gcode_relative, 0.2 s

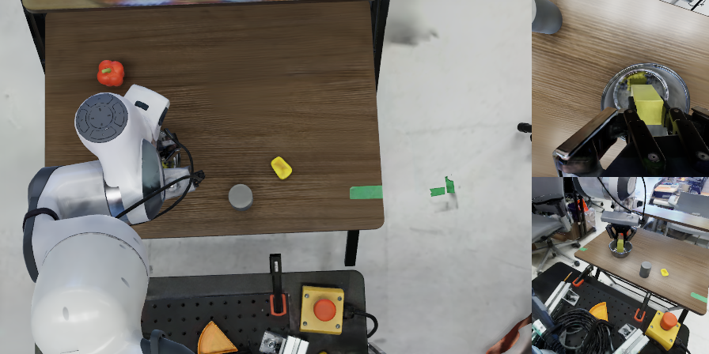R 537 112 68, -2 -2 -100, -33 94 -1, 30. Camera 341 -95 1308, 14 0 -99, 0 -100 0

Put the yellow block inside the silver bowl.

G91 G1 X-0.1 Y0.0 Z-5.4 A-0.1 B0.2 C0.0 S0.0
